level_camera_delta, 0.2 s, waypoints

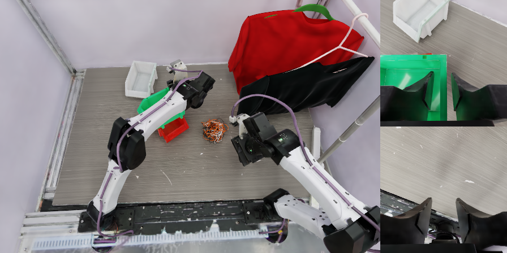R 192 771 296, -20 91 36, 87 0 49, 44. L -69 755 571, -47 47 75, 85 1 53, 30. Camera 902, -1 88 48, 100 1 0

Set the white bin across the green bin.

R500500500500500500501 L501474492498501501508
